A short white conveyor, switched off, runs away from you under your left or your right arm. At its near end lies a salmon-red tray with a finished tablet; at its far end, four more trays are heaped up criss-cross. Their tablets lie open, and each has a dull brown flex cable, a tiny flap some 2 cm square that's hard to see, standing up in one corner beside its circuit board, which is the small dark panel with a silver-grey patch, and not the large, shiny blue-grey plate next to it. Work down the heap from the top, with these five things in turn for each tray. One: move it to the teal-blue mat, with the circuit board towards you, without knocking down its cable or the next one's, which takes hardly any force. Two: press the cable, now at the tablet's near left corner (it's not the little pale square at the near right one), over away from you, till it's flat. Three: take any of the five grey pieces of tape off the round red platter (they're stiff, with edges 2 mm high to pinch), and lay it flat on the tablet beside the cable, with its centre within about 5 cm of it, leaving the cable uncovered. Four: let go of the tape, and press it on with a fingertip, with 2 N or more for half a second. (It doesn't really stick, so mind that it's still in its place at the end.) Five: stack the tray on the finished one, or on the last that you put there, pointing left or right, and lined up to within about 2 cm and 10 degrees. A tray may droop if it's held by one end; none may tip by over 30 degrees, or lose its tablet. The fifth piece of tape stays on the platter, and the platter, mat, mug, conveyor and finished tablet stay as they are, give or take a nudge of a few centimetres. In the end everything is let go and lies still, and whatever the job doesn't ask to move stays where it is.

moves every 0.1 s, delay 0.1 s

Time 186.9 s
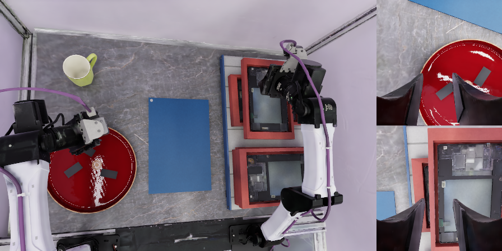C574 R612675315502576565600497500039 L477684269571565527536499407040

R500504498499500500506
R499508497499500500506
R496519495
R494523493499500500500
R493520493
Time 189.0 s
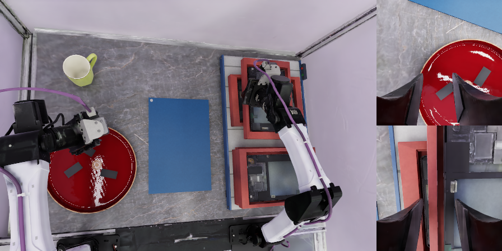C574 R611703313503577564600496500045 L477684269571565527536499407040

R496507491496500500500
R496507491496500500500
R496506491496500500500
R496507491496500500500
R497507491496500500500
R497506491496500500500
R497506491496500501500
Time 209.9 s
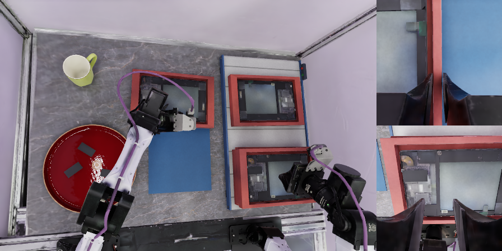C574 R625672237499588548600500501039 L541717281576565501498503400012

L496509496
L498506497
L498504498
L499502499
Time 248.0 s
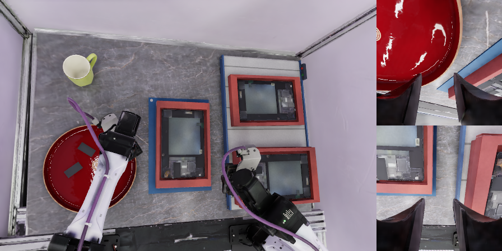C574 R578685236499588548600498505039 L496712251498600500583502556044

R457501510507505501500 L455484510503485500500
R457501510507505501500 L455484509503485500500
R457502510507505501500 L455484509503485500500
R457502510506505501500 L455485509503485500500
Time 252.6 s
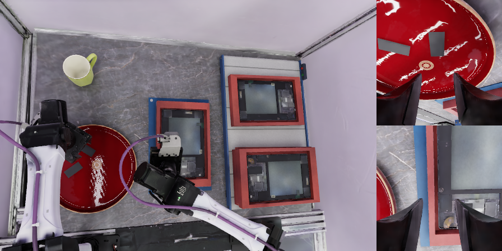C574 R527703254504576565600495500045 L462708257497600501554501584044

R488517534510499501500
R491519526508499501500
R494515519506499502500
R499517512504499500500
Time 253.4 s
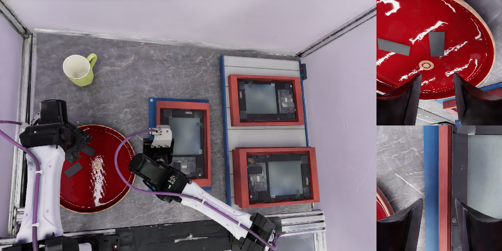C574 R523713263502569572600496501045 L462708257497600501554501584044

R505514506
R505514505500500498500
R505512505
R505512505
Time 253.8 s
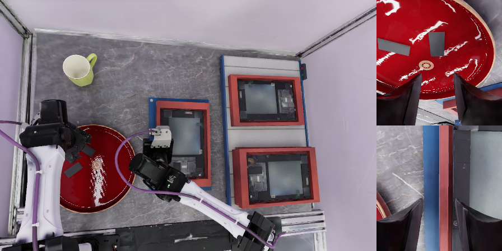C574 R523716263501569572600496501045 L462708257497600501554501584044

R506512505
R506511505
R506510504
R506508505
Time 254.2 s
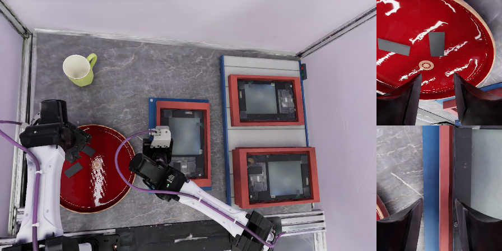C574 R523718263502569572600496501045 L462708257497600501554501584044

R506507505
R506507505
R506507505
R506507504
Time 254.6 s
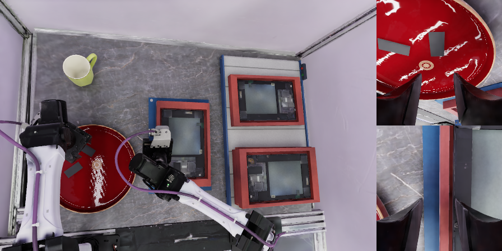C574 R523717263501569572600496502045 L462708257497600501554501584044

R505507502
R504507500
R503507498
R503507498
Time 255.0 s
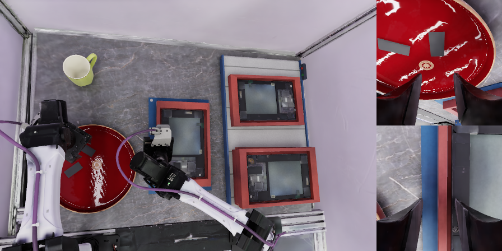C574 R523717265502568573600496501045 L462708257497600501554501584044

R503507498
R503507498
R503506498
R503506498498500498464
R503505498498500499464
R502504497498500500474
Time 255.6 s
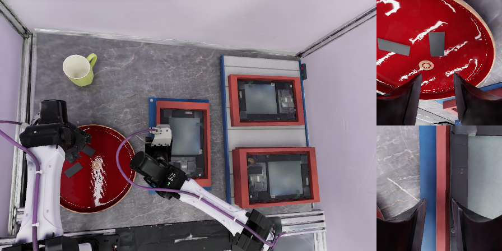C574 R524718265503568574600494501024 L462708257497600501554501584044

R498503495
R499502495
R499502495
R499505494498499501514
R500508493
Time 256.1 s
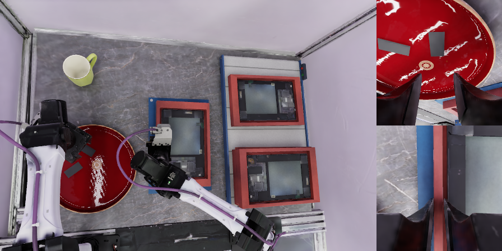C574 R525718265504568574600494501014 L462708257497600501554501584044

R499509493
R499503494498499501489
R499502495498499501488
R498499495498499502491
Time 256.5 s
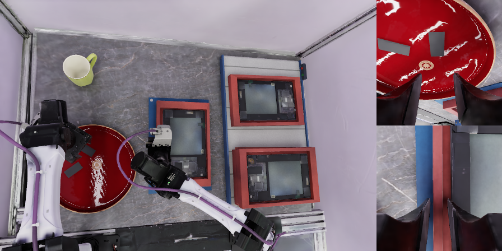C574 R525719265504567574600493501020 L462708257497600501554501584044

R496497495498499503500
R497497495498499503484
R497497495498499503484
R498498494497499502487
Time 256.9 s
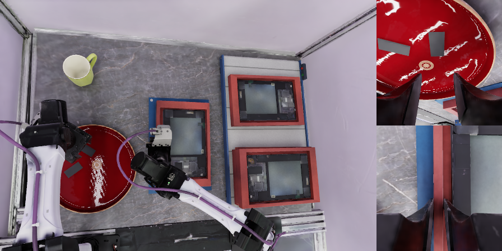C574 R525719265504566575600494501013 L462708257497600501554501584044

R498498494497499502487
R498497494497499502487
R498498494497499502490
R498498494497499502490
R498497494497499502490
R498497494497499502490
R498497494497499502490
R498497494497499502490
R498497494497499502490
R498498494497499502490
R497494496498499502490
R497490497500500503490
R496479501502500504490
R495468505505501504490
R494451507508501505490
R494435510510502506490
R495417508510502506490
R495418509510502506490
R494422509511502508490
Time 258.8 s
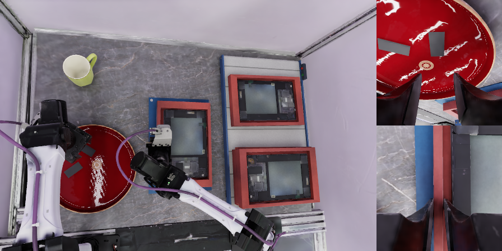C574 R525717265505567574600492501013 L462708257497600501554501584044

R496412507511502508490
R498417507511502508490
R495418508512502509490
R495425508512502510490
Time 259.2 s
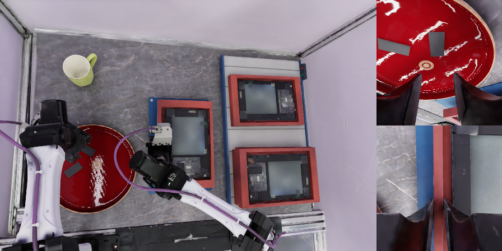C574 R525711265505568574600491501013 L462708257497600501554501584044

R498410504511502509490
R497412504512502510490
R495414506512502510490
R497426505512502510490
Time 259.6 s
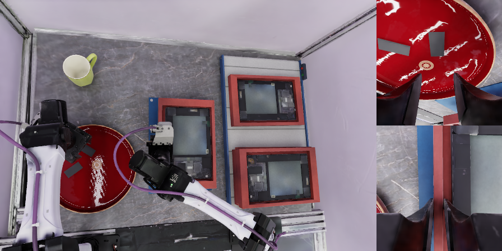C574 R525706265506568573600491500013 L462708257497600501554501584044

R500413501511502509490
R500416501511501509490
R498417502511501510490
R499428503511501510490
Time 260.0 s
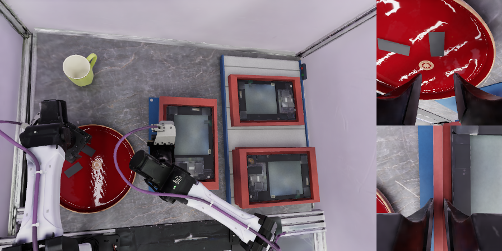C574 R525700265506568574600492500013 L462708257497600501554501584044

R503413497510501509490
R502415497510501509490
R500417499511501510490
R504409494510501510490
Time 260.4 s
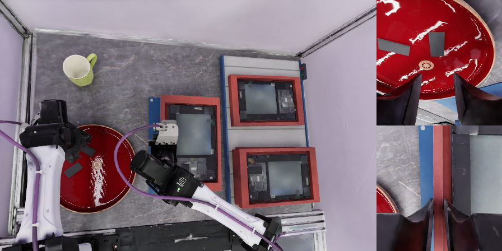C574 R526693265505567574600493500013 L462708257497600501554501584044

R506419493509501508490
R503421494510501509490
R510424492509503508490
R519422487508505506490
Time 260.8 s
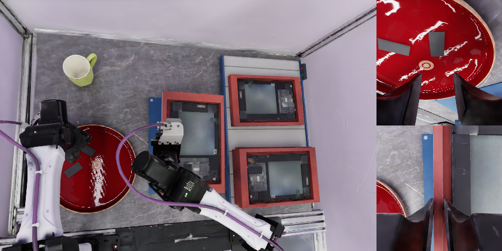C574 R526684265505567574600495499013 L462708257497600501554501584044

R516422489509504507490
R525433491509507507490
R537450491507511504490
R549455492507515504490
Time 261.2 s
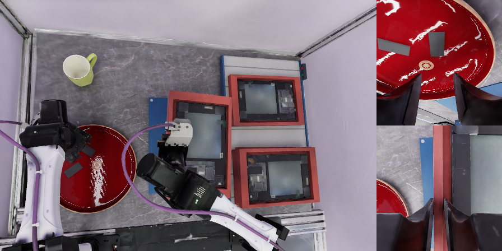C574 R529676263506567574600497495013 L462708257497600501554501584044

R557452493509517504490
R549448497511514505490
R549447499512515505490
R548450499513516505490
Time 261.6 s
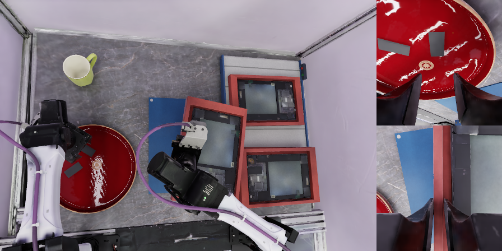C574 R540677261517570570598494483013 L462708257497600501554501584044

R555457497511518504490
R560460497511519503490
R563458497511520503490
R562457497512519503490
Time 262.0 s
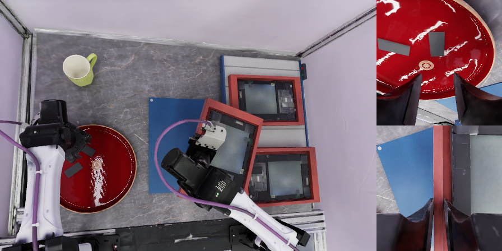C574 R552677261527570567594495467013 L462708257497600501554501584044

R560458496512519502490
R560460495511518501490
R560462495511518500490
R560464494510518500490
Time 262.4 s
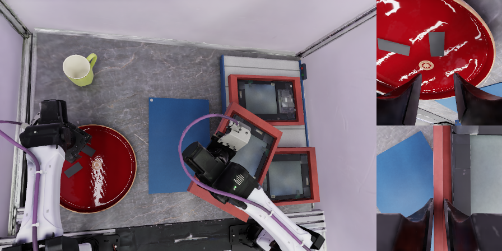C574 R567676262538569561587496450013 L462708257497600501554501584044

R560465493510518499490
R560464492510518499490
R559465492510517498490
R560466491509517498490
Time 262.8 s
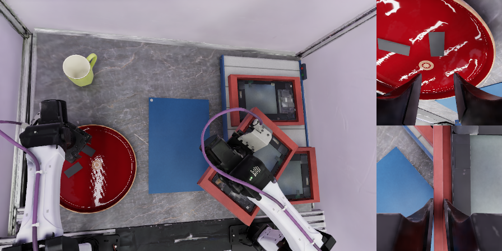C574 R582676262549569553576496435013 L462708257497600501554501584044

R559467491509517497490
R559467490508517497490
R558468489508516496490
R557468488508516496490
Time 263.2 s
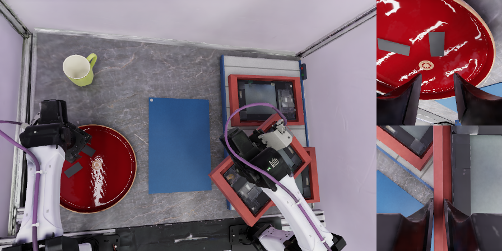C574 R597676262558569543562497422013 L462708257497600501554501584044

R557468487507516496490
R556468486507516495490
R556469484506516495490
R555470481506516494490
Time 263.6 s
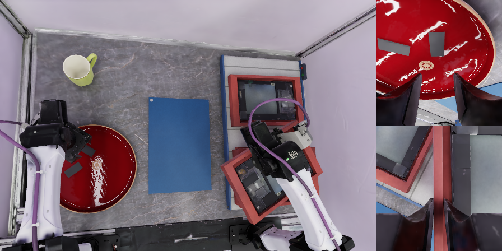C574 R611676262565569532546498411013 L462708257497600501554501584044

R554469479506516494490
R554468478505516494490
R551470479505516494490
R549473479504516494490
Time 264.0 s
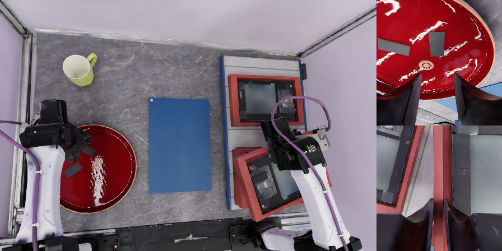C574 R626677260570569519529498404013 L462708257497600501554501584044

R539480481504514494490
R532486483504513494490
R523495486503511494490
R518501489502510494490
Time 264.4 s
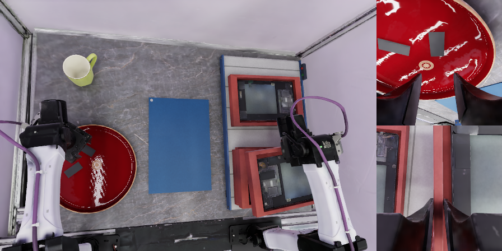C574 R637678258572569508512499401013 L462708257497600501554501584044

R514505493502507494490
R511508496502506494490
R508507498502503495490
R505503499502502496490
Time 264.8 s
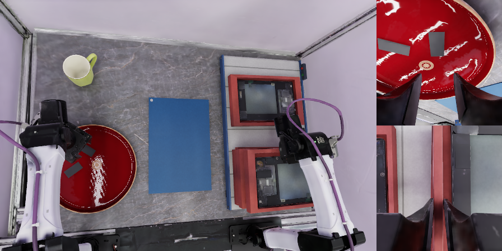C574 R639685256573568500503497400013 L462708257497600501554501584044

R504499499502501496490
R503496499501500497490
R503495500502500497490
R502494500502500498490
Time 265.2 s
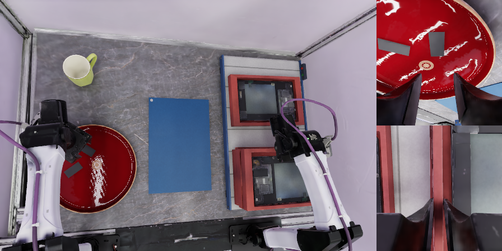C574 R640690256573568498501496400013 L462708257497600501554501584044

R502497500501500499490
R501498500
R501500500
R500502501500501499490
R500502500
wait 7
R499493502502499498490
R499484505505498497490
R499484505505498497514
R499485504505498497508
R500485504505498497507
R500485504504499498500
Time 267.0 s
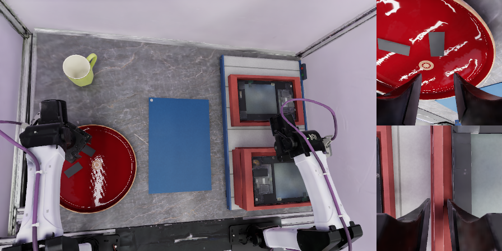C574 R640690256573568499501497400022 L462708257497600501554501584044

R500485503504499498500
R500485503504499498500
R500485503504499498500
R499483503505499498500
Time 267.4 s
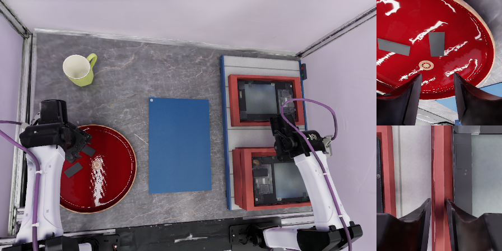C574 R640690257574567499501497400021 L462708257497600501554501584044

R499481501505499498500
R499476499505499499500
R499469499507500499500
R500461499508498499500
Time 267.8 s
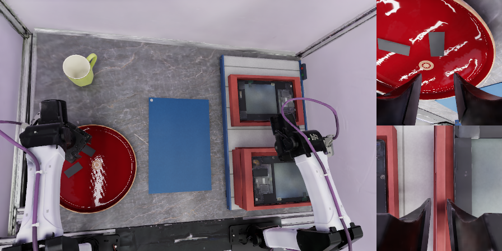C574 R640687258575566501502498400021 L462708257497600501554501584044

R499457498509496499500
R499461498507492500519
R498467499504487500519
R497477502500481501514
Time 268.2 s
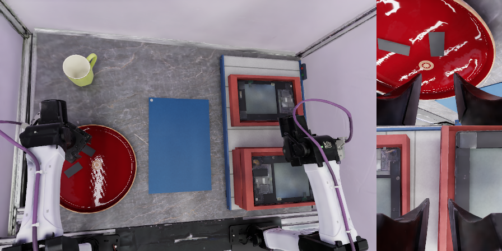C574 R640676258575565510507506400039 L462708257497600501554501584044

R496485507499477501500
R495493510497474502500
R494501510495472503500
R492504513495471504500
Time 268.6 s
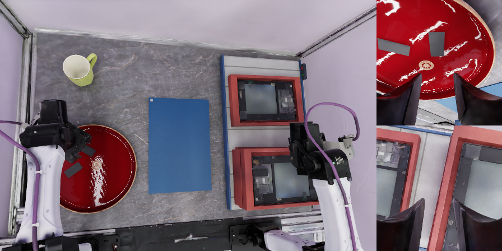C574 R640671258573565522526504403039 L462708257497600501554501584044

R491504515496470505500
R491502516496469505500
R490501517497469506500
R489501518497468506500
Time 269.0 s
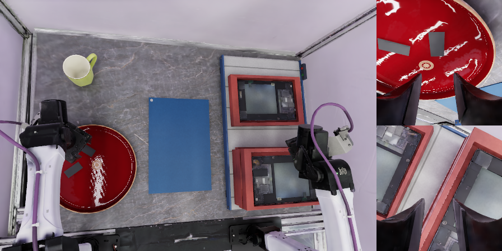C574 R639672260565568535549497413039 L462708257497600501554501584044

R489502518497468506500
R488502518498467506500
R487501517498467506500
R486500517499467506500
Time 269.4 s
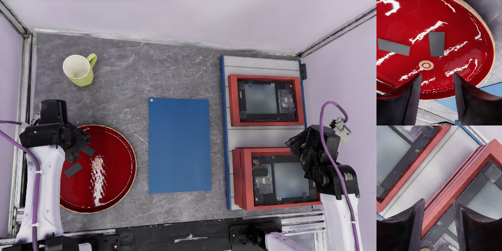C574 R638672263552573545570493429039 L462708257497600501554501584044

R486498518499466506500
R486498518499466506500
R486498518500466506500
R485496519500466506500
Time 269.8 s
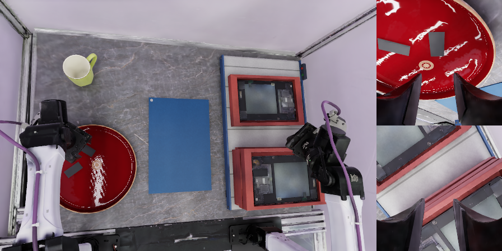C574 R637673265537578551587491451039 L462708257497600501554501584044

R484495521501466506500
R484494523501465506500
R485495524501465506500
R485498522501465505500
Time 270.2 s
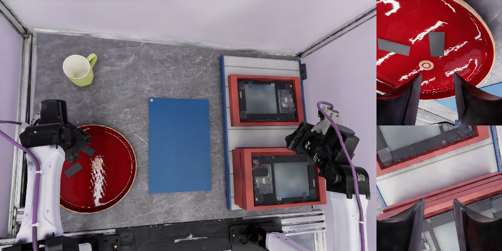C574 R635673267520581555597492476039 L462708257497600501554501584044

R485499519501465504500
R485500518502465503500
R485499519504466502500
R486500519505466501500
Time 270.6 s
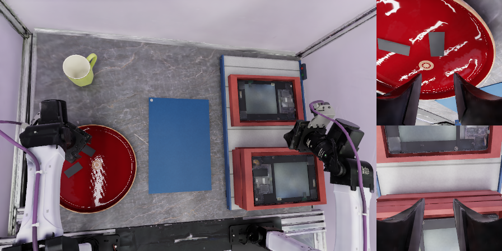C574 R634675271505583555600492504039 L462708257497600501554501584044

R486501519506466500500
R486500520506466500500
R487500520507466500500
R487499520507466500500
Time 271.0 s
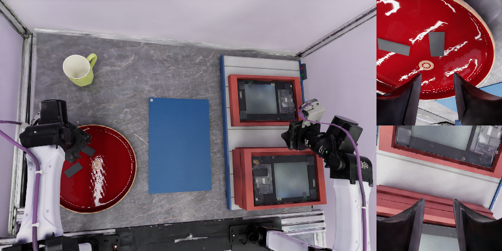C574 R633677273493584554594489531039 L462708257497600501554501584044

R487500519507465501500
R486499519507465501500
R486500518507465501500
R485500517506466501500
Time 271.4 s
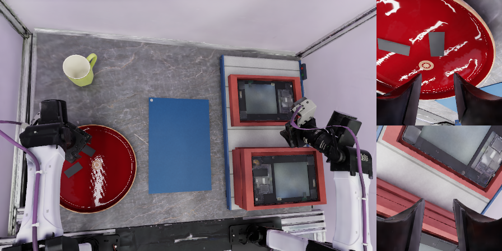C574 R632679276482584550581484556039 L462708257497600501554501584044

R485500516506466502500
R485501516506466502500
R485502514506466503500
R485502513506466503500
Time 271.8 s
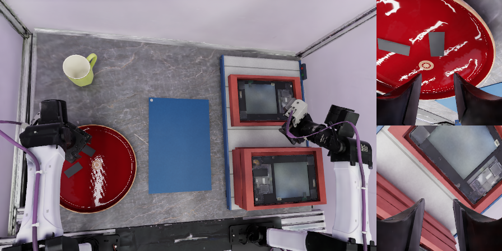C574 R630680280472585544561481576039 L462708257497600501554501584044

R485502513505467503500
R485501512505467504500
R485502511505468504500
R485501507504475506500
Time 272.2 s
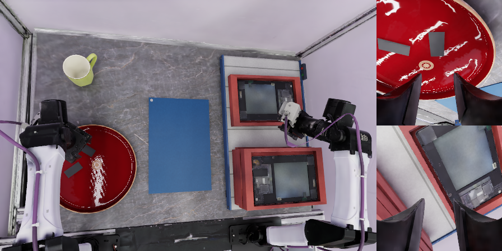C574 R629682283465587536537478590039 L462708257497600501554501584044

R485501506504476506500
R485501507504476506500
R486499508504480507500
R486501507503481507500
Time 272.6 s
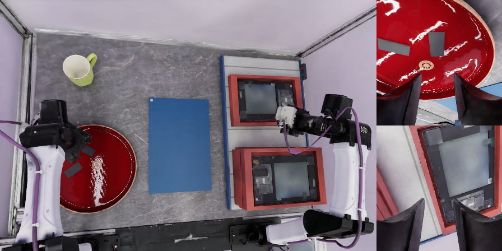C574 R629683285461588528516476596039 L462708257497600501554501584044

R485501505503482507500
R486499505503485508500
R485499504503488508500
R486498503502492509500
